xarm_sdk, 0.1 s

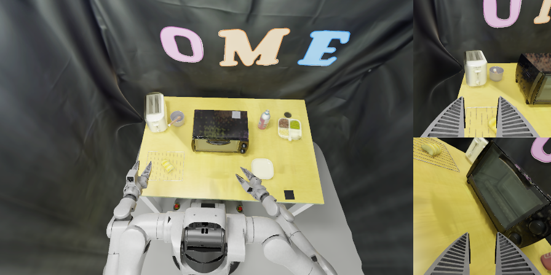R 404 -193 102, 76 45 -47, 65 -46 60, 46. L 368 349 281, 90 -2 -43, -2 -100 0, 58. Camera -118 -12 1451, 49 2 -87, 3 -100 -1
right.set_servo_cartesian([404.0, -193.0, 101.8, 127.6, -40.3, 94.4])
right.set_gripper_position(323)
left.set_servo_cartesian([368.1, 349.1, 280.7, 179.8, -64.2, -0.8])
left.set_gripper_position(409)

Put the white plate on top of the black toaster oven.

right.set_servo_cartesian([387.8, -246.0, 91.9, 124.2, -26.5, 93.3])
right.set_gripper_position(267)
left.set_gripper_position(424)
